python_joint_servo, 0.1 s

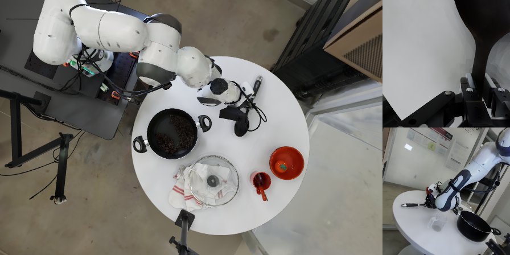R joints 7 73 -3 -91 -9 198 -77, 726 76 27, 55 6 -83, -83 -4 -56, 13. Camera 517 -188 1333, -2 5 -100, 93 37 0
arm.servo_j([0.117, 1.277, -0.052, -1.587, -0.153, 3.458, -1.345])
arm.gripper.move(0.013)

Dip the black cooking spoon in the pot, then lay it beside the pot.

arm.servo_j([0.117, 1.277, -0.052, -1.587, -0.154, 3.458, -1.345])
arm.gripper.move(0.003)
